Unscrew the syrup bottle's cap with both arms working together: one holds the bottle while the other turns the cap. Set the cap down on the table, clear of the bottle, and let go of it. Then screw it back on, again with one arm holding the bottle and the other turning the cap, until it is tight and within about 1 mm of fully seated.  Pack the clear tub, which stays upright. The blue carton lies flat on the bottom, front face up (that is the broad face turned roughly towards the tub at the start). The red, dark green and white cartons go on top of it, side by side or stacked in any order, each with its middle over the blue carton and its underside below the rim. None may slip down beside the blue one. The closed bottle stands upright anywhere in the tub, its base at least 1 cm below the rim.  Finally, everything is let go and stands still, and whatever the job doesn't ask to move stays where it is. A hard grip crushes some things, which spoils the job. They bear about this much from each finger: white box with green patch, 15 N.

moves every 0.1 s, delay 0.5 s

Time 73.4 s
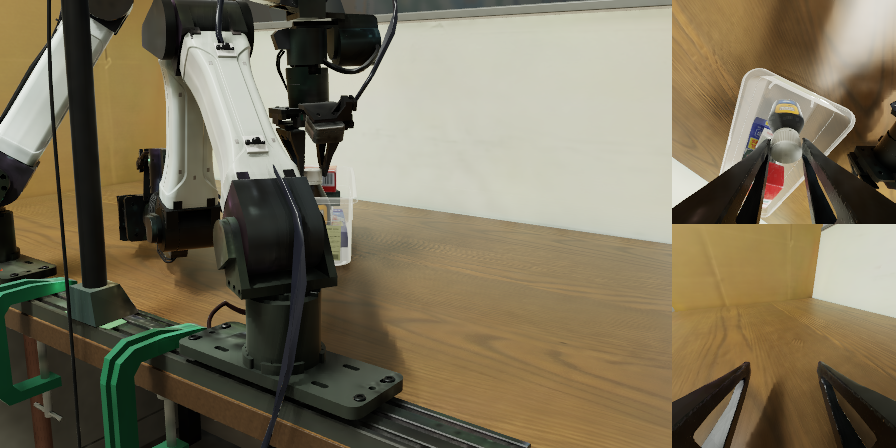C513 R427556507457512589590500544069 L493539484505600501408504461030

L494522500499500506490
L495516500499500505490
L498508500500500502514
L500503501500500501511
L500500501500500501527
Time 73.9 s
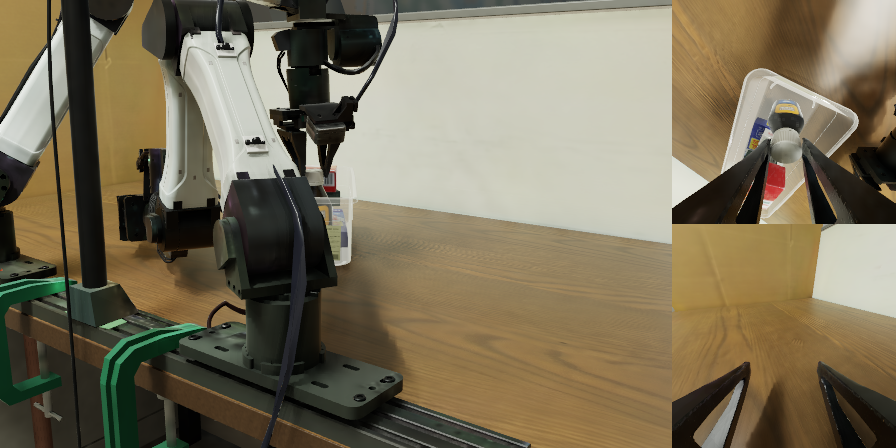C513 R427556507457512589590500544069 L493540484504600501408504461030

L500497501500500500519
L503485501501501498510
L505475502502501496500
L508459503503501493500
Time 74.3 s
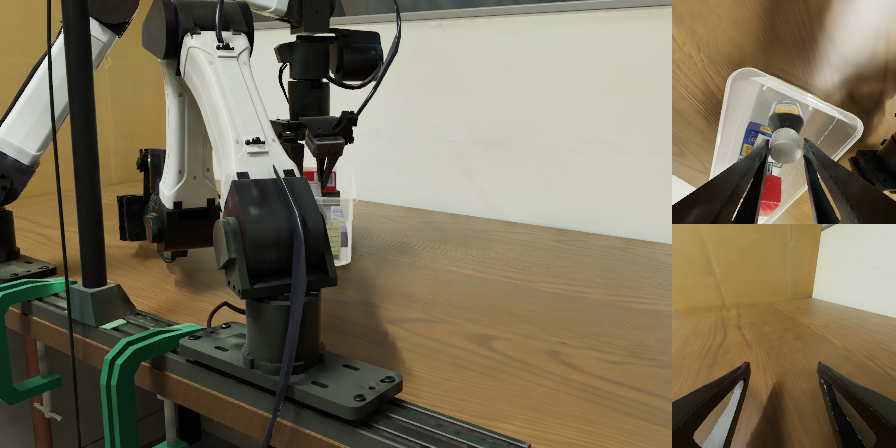C513 R427556507457512589590500544069 L492544484501600499408500461032

L511446504503500491500
L505448502503500493500
L500455501502500495500
L497472500
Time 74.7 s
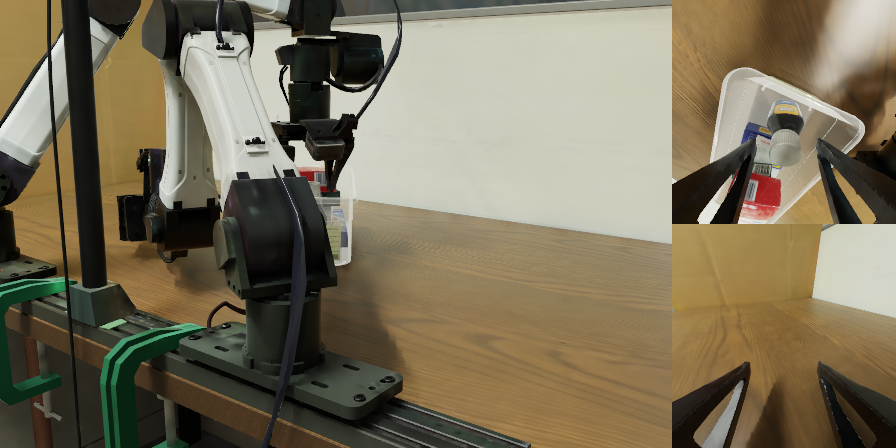C513 R427556507457512589590500544069 L492544484500600499408499461059

L501480502502500496500
L502485502502500496500
L502486501501500497500
L502486501501500497500
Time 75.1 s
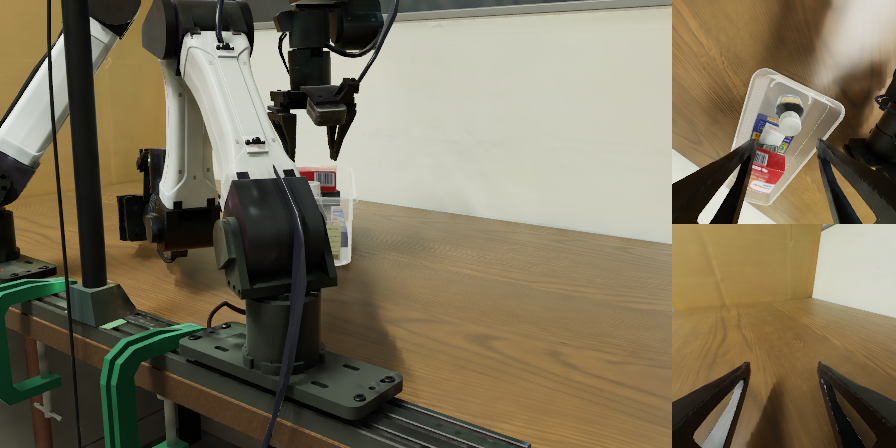C513 R427556507457512589590500544069 L493534484503600500408503461059

L502486501502500496500
L502490501501500497500
L500492501
L501492501
L500494501
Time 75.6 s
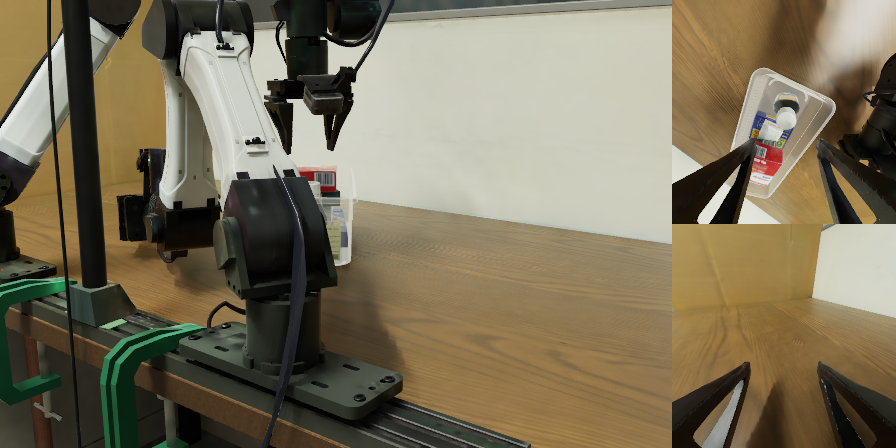C513 R427556507457512589590500544069 L492530484502600500408502461059

L499495500
L499496500
L499496500
L499496500
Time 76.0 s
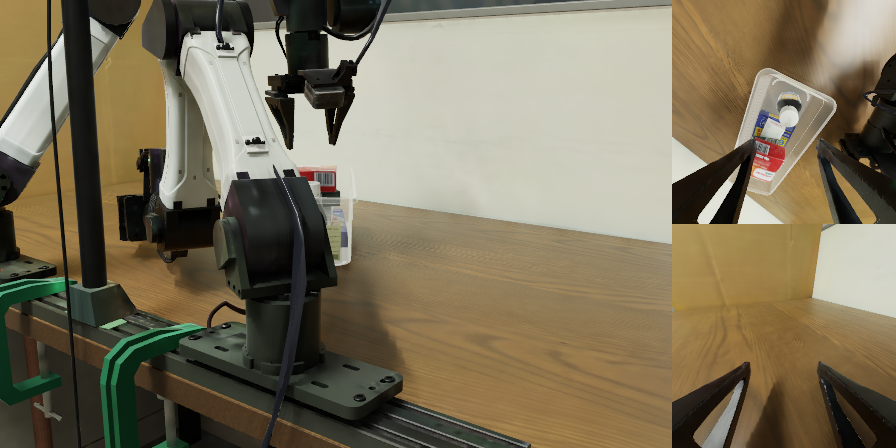C513 R427556507457512589590500544069 L493528484504600501408504461059

L499496500
L500498500
hold
hold
hold
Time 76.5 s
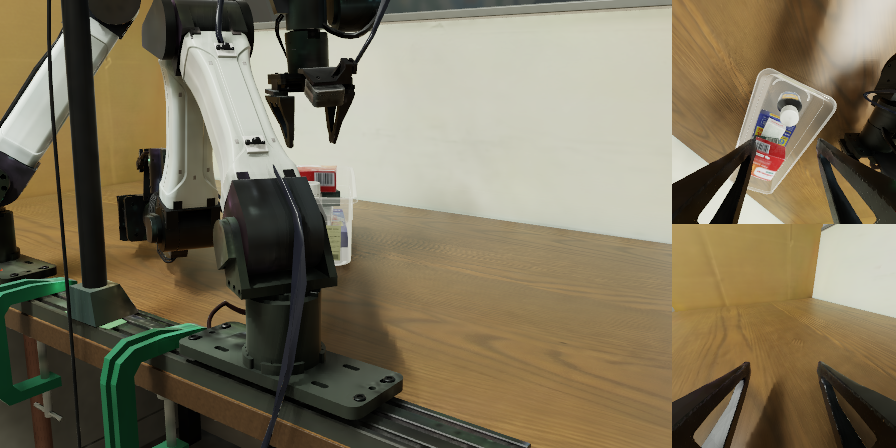C513 R427556507457512589590500544069 L493527484505600501408505461059

hold
hold
hold
hold
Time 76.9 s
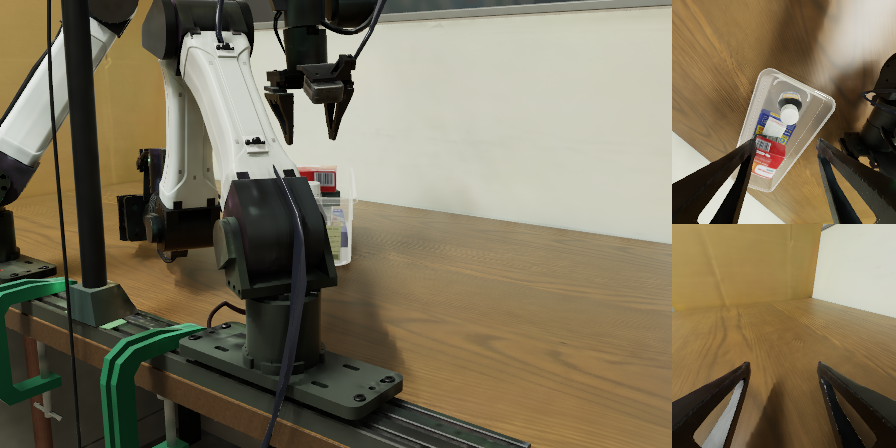C513 R427556507457512589590500544069 L493526484505600501408505461059

hold
hold
hold
hold
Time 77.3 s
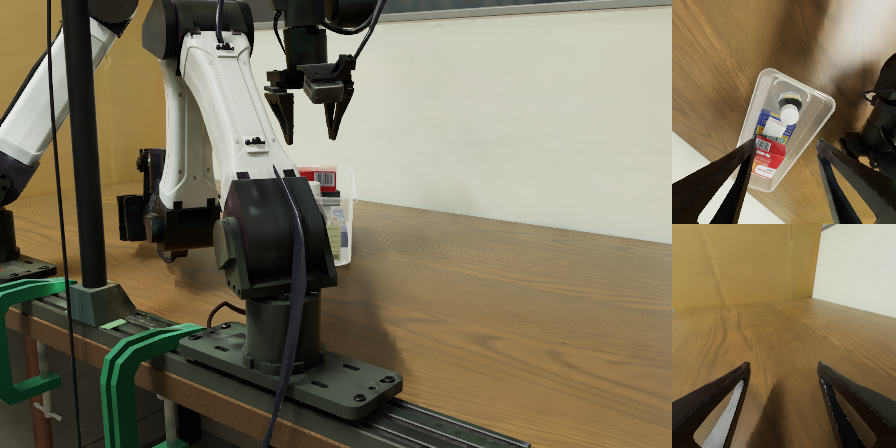C513 R427556507457512589590500544069 L493526484505600501408505461059

hold
hold
hold
hold
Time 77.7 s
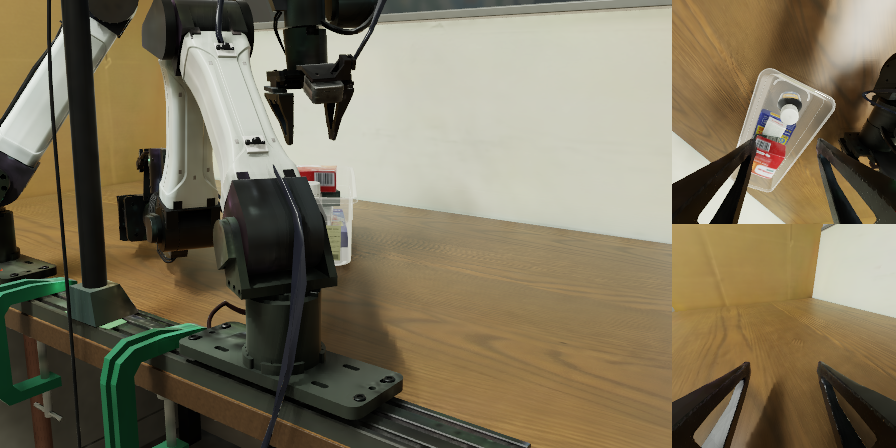C513 R427556507457512589590500544069 L493526484505600501408505461059

done
